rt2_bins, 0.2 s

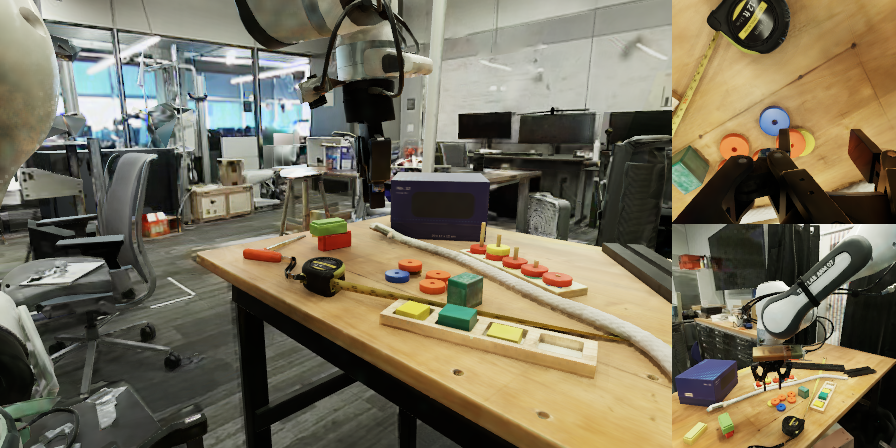R 518 158 119, 4 -1 -100, 55 83 1, 44. Camera 58 -288 220, 64 74 -21, 75 -66 -1

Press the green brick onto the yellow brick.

0 131 143 129 128 128 139 118
